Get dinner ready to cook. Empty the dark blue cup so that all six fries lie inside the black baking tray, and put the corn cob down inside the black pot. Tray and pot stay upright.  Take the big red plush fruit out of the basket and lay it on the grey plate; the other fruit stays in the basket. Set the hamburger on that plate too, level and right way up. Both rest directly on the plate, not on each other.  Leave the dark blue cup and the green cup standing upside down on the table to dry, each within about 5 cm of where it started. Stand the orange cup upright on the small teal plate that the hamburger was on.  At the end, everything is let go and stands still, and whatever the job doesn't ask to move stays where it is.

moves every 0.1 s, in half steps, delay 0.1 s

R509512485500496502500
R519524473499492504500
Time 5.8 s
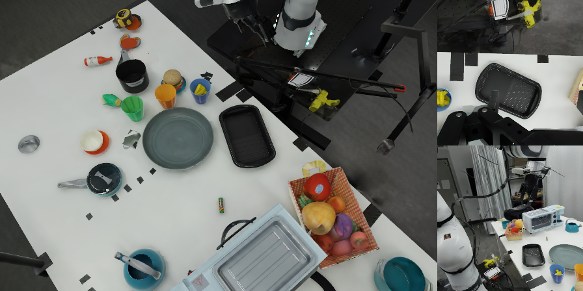C562 R523661415537593507563481424086e571584503

R541552440498480510500
R559576413496472513500
R573596391495464517500
R578608382494460519500
R577612380494458519500
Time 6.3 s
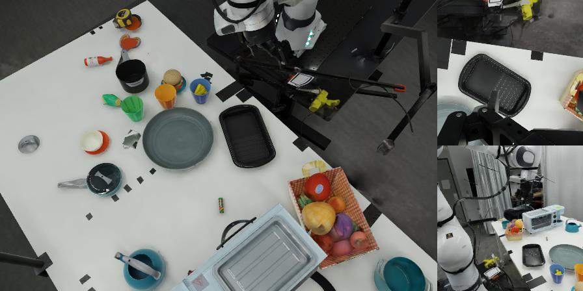C562 R533671402530595509573483434086e570585498

R573614379494458519500
R569612376492458519500
R568610374490458519500
R569606368490458519500
R570604362489460518500
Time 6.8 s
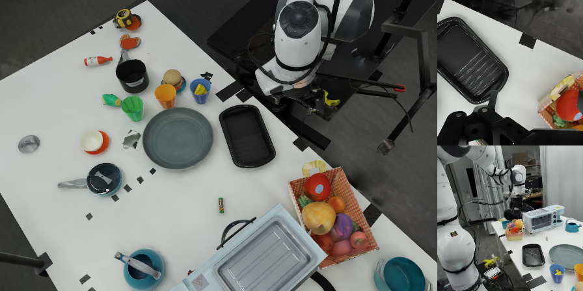C562 R550693380516598510589490457086e566588483

R573604359489460516500
R573606355489462516500
R568604362489466514500
R563602367488470512500
R549592389490476508500
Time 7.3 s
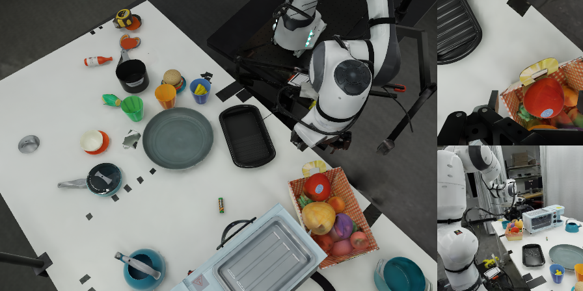C562 R565713358504600505598497482086e563597464

R535582409491482506500
R518562434495488505500
R504544454495494505500
R496522469497498506500
R492508476
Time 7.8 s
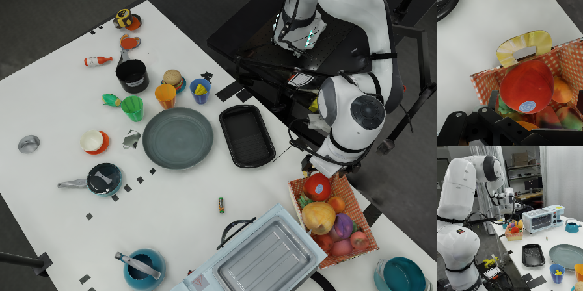C562 R573728346502600501600498493086e562606451

R493500480
R493496484
R492498486
R492500488
R494500489
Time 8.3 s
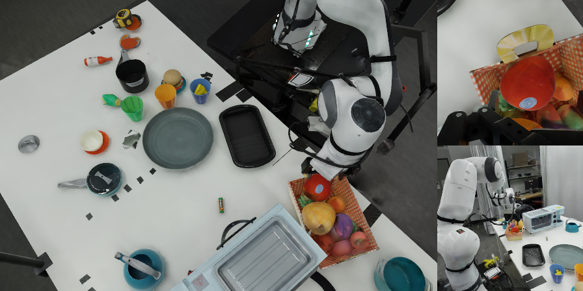C562 R572727345501600501600499493086e562607450

R497502493
R499502496
hold
hold
hold
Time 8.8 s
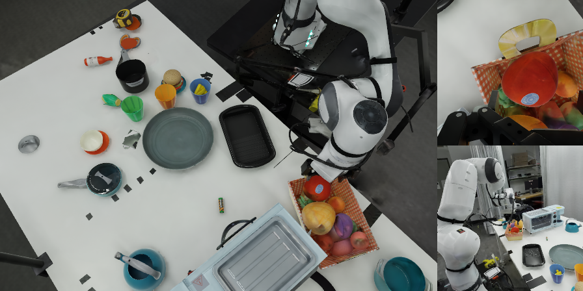C562 R572728344499600500600501492086e563608449

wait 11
R499514494
R496530487
R497556485
R497578483
R499586484
R501586482
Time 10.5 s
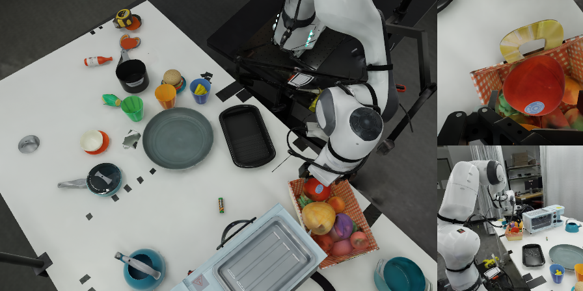C562 R571734344499600502600501493086e562611446

R501568482
R501548482
R500526488
R501512496
R501504496
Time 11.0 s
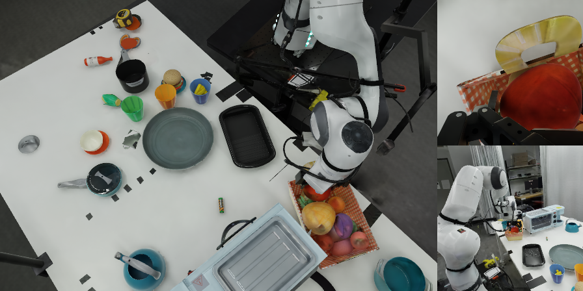C562 R571745344499600503600501493086e561616442

R501502496
R501502496
R501504496
R501504496494500499460
R500504500496500499460
R499504504498500500460
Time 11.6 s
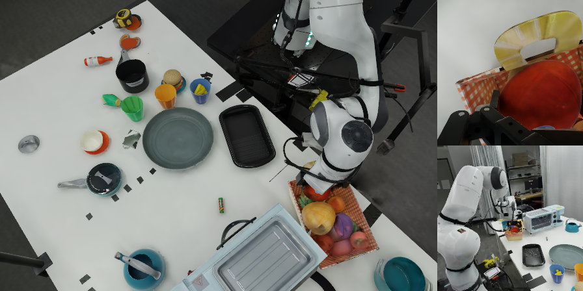C562 R571745343500600501600500493078e561616442

R499504506500500500460
R499502506500500500460
R499500506500500500460
R499500506
R499498504
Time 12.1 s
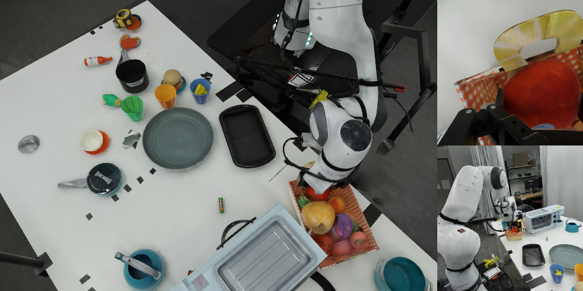C562 R571745343500600500600500493074e561616442

R499498504
R499498504
hold
hold
hold
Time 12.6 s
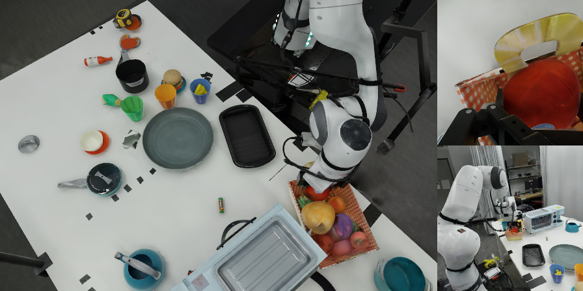C562 R571745343500600500600500493074e561615443

hold
R500480500
R500462500
R496414501
R493370505
R464344520502496498490
R437338535503492496490
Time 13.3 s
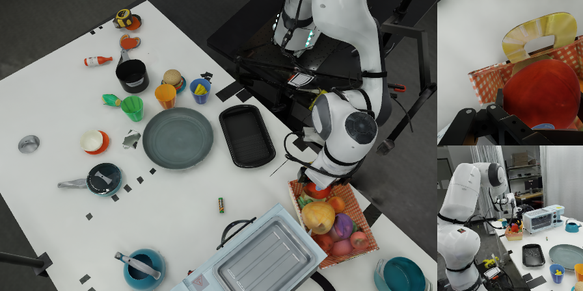C562 R569732343497600499600503492074e561610448

R396380558503486494490
R367426573503482492490
R353480583503480492490
R350514584504478491490
R356538577501478492490
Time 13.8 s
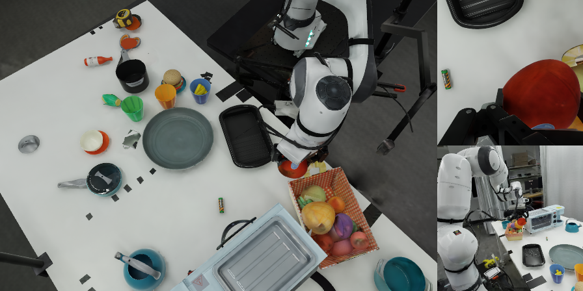C562 R545717353496600501600504500074e558600459

R359548568498478491490
R363556560496478491490
R364558556495478493490
R362562552495478493490
R361568548495478493490
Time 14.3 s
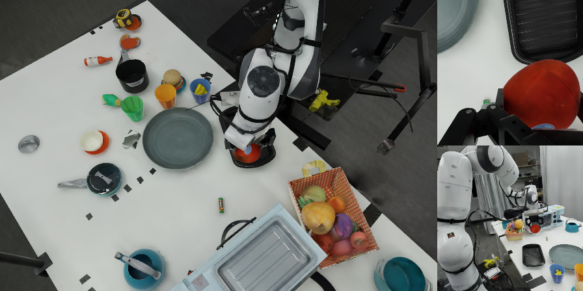C562 R515727369497600503599503511074e549600463

R358572543495478493490
R354576540495478493490
R355578536495478495490
R354578530495478495490
R368580519495480495490
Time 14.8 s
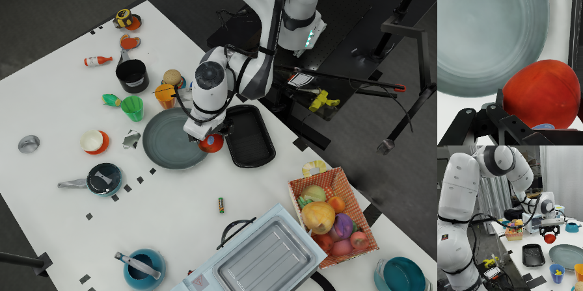C562 R487740384498600503597501523074e538605464

R382580509494482497490
R414578492494486497490
R440574481494488497490
R462558473494490499490
R475544469494492499490
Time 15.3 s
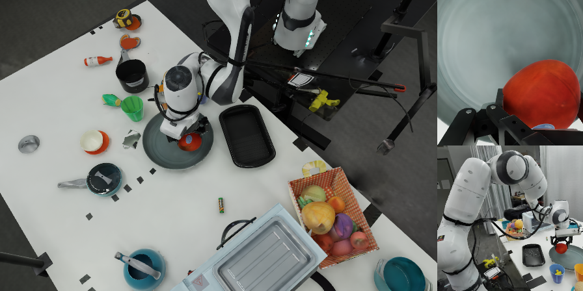C562 R471755391500600502596499529074e527614462

R479530470496494499490
R481524472496496499490
R480516474496496501490
R482512474496496501490
R482508476496496501490
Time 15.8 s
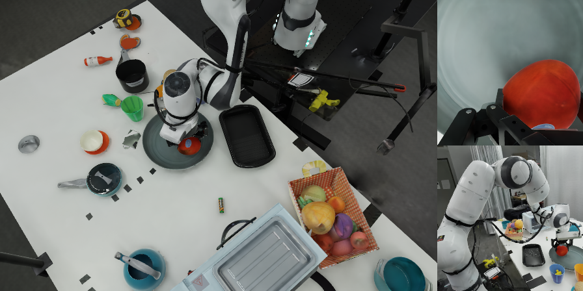C562 R471758390500600502595499530074e525617460

R482508476
R482508476496496501514
R484508477496496499512
R486508479498496500512
R490508486498496500506
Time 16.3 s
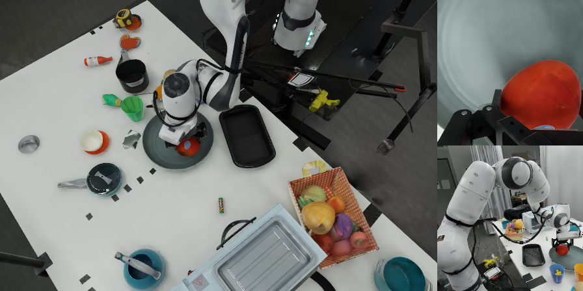C562 R469759388499600501595500531086e524618460

R496504491
R501502496
R504498499
R504496501
R504496503
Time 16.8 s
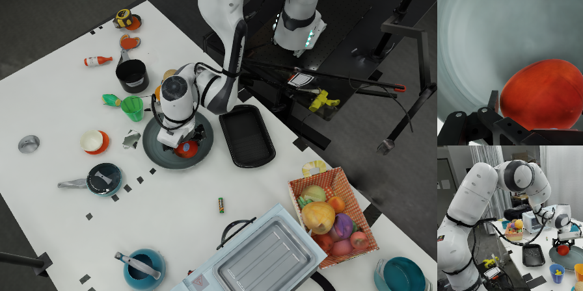C562 R468760387499600500595501532086e523620459

R503496505
R501496504
R501496504
R503496505
R503496505
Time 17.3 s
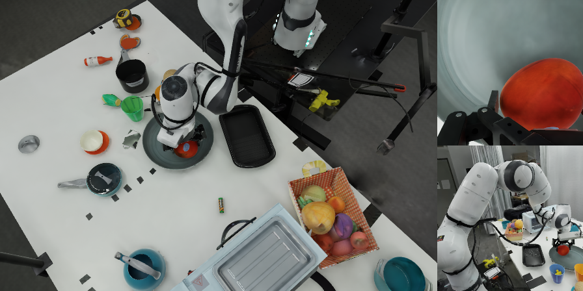C562 R468760387500600500595500532086e523620459

R503496505
R503496505
R503496505
R503496505
R503496505
R503498505
R503498505
R504500503
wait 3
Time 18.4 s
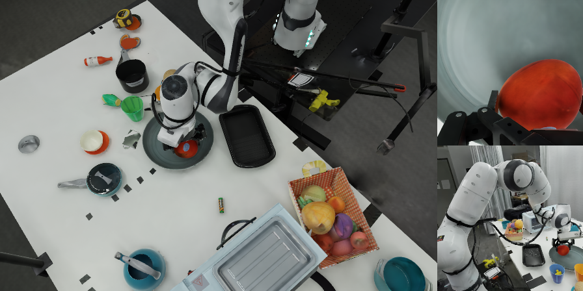C562 R469759387500600500595500532086e524619460

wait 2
R500484500
R500468500
R493428503504500501500
R488396508508500501500
R452406530529496509500
R420428546548492517500
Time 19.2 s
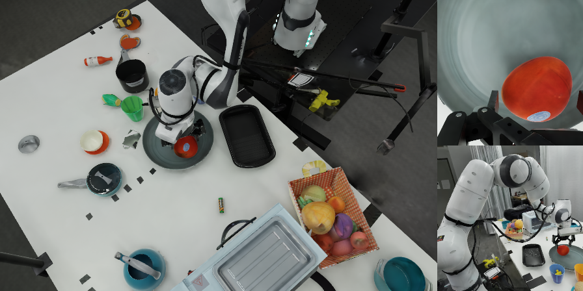C562 R467748389499600505594499534086e526616460

R390464555560490525500
R377494551566490530500
R370514543567490533500
R367526539569490535500
R365530536567490535500
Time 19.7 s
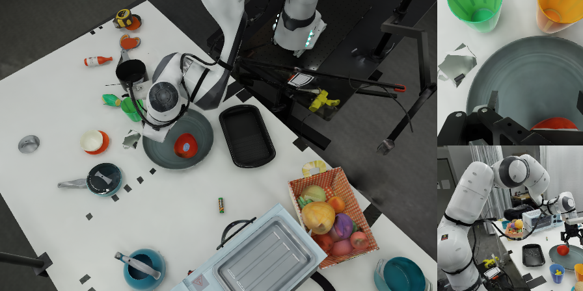C562 R448739405482588544591498541086e527621455

R368532535563488536500
R385534528551490532500
R403534521540492528500
R431530508527494519500
R452524497516496513500
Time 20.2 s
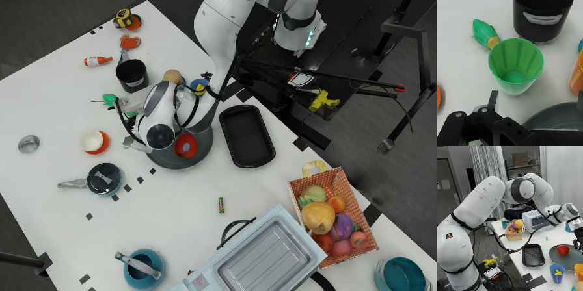C562 R429744417466565568589498546086e524638445

R470516484508496510500
R482508478505496507500
R490504476503496505500
R492504476501496504500
R494506479
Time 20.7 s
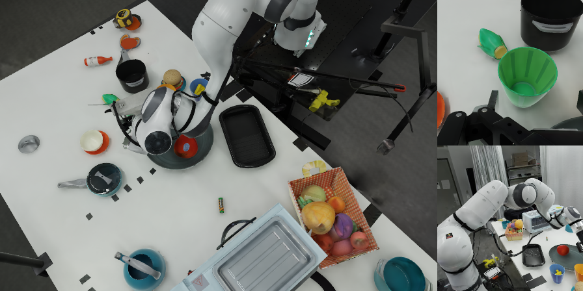C562 R426745418465563569589499546086e524643444

R494508479
R495510481
R497510485
R497506493
R496502499
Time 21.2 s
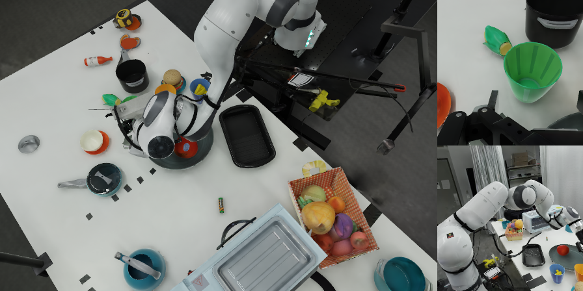C562 R426746415462561569588500548086e524645443

R498500502
hold
R504500503
R506500503
R506502503
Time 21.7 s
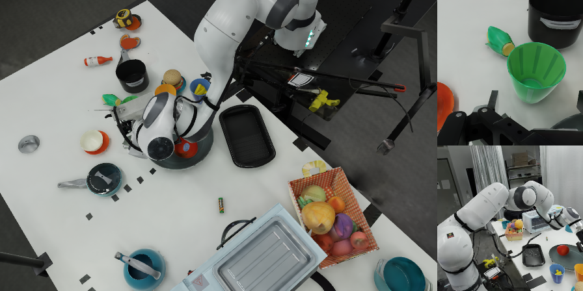C562 R425746415462561569588501548086e524646442

R506502501
R506502501
R504502501
R504500503
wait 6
R498508512
R491516525
R482532541
R474544552
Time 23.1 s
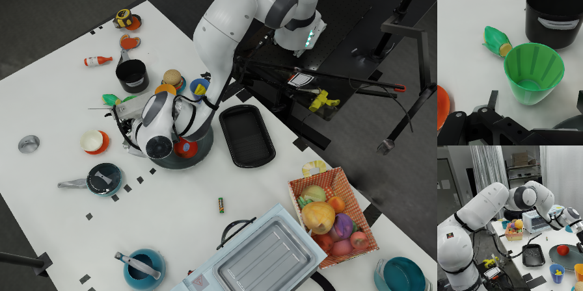C562 R425747418464561570589499546086e523646443

R468548553
R466548551
R469538537501496504500
R473530526503494507500
R477518512503494507500
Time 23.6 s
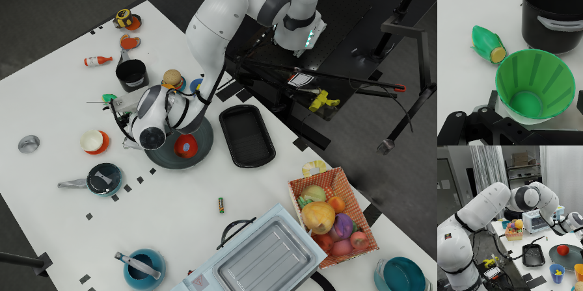C562 R422754427467564570589497545086e520647446

R479512502502494509500
R480506498502494509500
R480506498502494509500
R480506498502494509500
R480506498502494509500
R484506499502494509460
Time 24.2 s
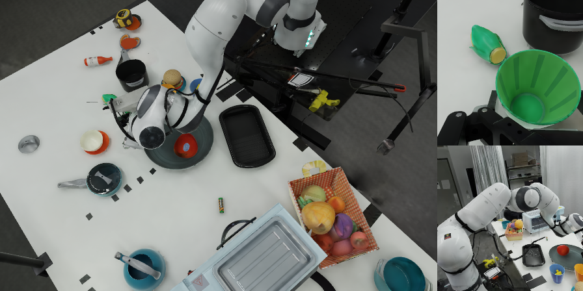C562 R421755427466563570589498546086e520647446

R490504500501496506460
R494502499501498504460
R500498498502500502460
R502500498500500500460
R502500498500500500460
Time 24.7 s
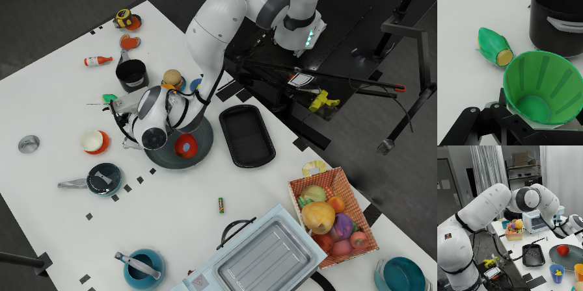C562 R419756427463562569588500548068e520648446

R502500500500500500460
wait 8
R502486500494500497490
R502470500489500494490
R502464498467502482490
R504460501447502470490
R509464504430502459490
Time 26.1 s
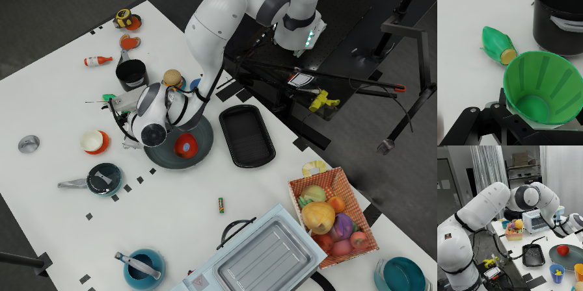C562 R418755426464569563588502548068e518643450

R513466506423502453490
R520472504422500451490
R525480496421498453490
R526486491421496455490
R525490486420496457490
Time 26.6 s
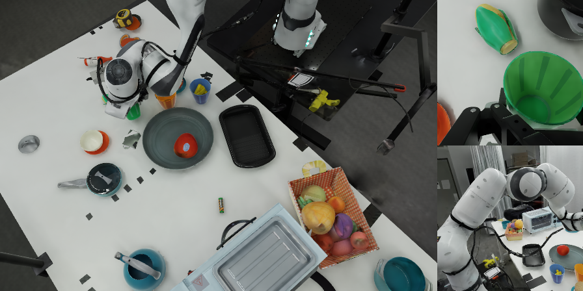C562 R417753427486595527589500546068e511629467

R519492485420496457490
R513492484420496459490
R507494483425496464490
R500500480430498469490
R500510478445498476490
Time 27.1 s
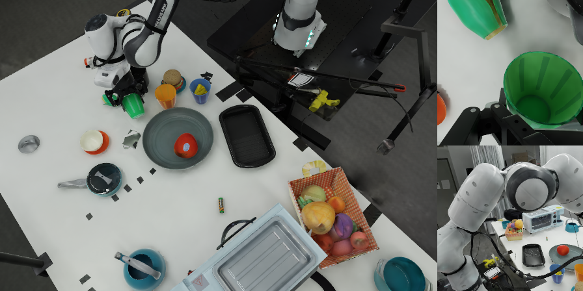C562 R421754428511598481589498545068e502628488

R497512473459496482490
R491510470472496489490
R489504470479496494490
R487498471484496497490
R484494477486496497490
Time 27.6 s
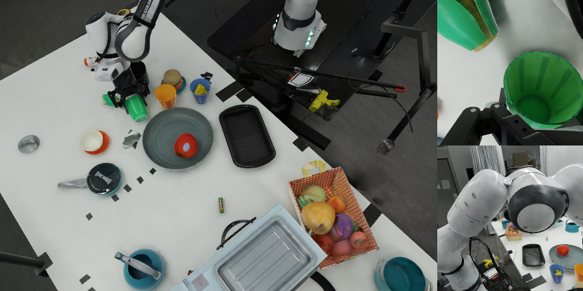C562 R422760427520592465589498545068e498634496

R485492483488496498490
R484492485490496498490
R486492487490498498490
R488492488490498498490
R488492488490498498518
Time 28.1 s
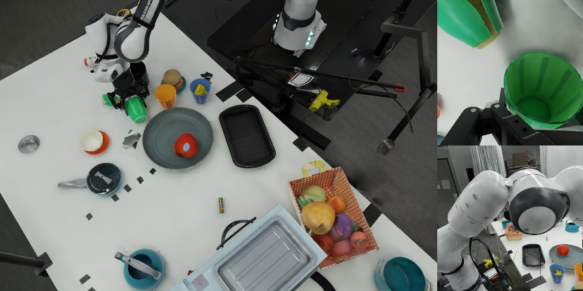C562 R422760426520591464589499546068e497635496

R488492488490498498518
R488492490490498498518
R491490492494498499517
R494490497496498499509
R498492500
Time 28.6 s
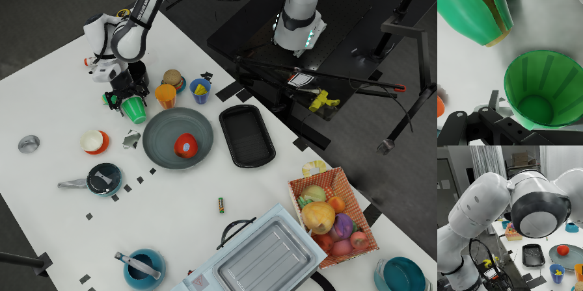C562 R420760425520590461589500546086e497637496

R500496500
hold
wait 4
R502496500509500504500
R502494500517500509500
R504488501539500519500
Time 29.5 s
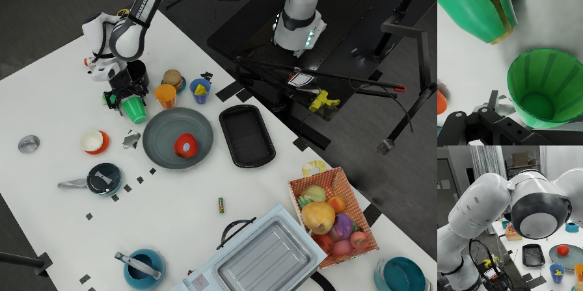C562 R420759424521589460588500547086e497637495

R501482504561502532500
R501476504578502543500
R504468503585502548500
R501468508584502552500
R497472518584502552500
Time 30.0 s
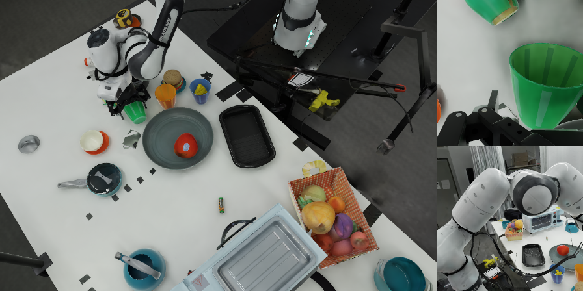C562 R421759422505600496588497548086e504632479

R493484527582502552500
R486490532582502552500
R477496526576502551500
R468504519572500550500
R463510512559500543500
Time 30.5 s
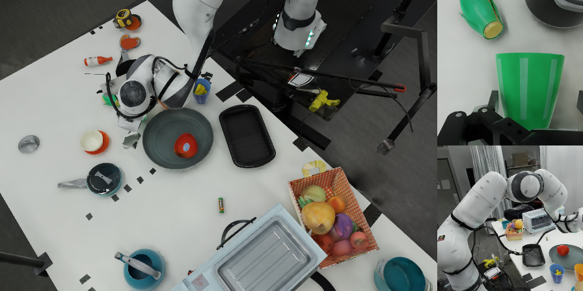C562 R424757426479586546588496547086e516634456

R460510507550500538500
R459506503537498531500
R459500501529498528500
R462494497518498524500
R467488494511498518500
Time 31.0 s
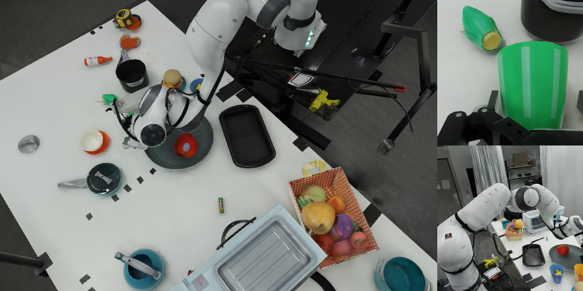C562 R423761428468566568588495547086e520648445

R471484493505498515500
R475482493504498513500
R479482494502498513500
R481484494502498513500
R487488496502498509500
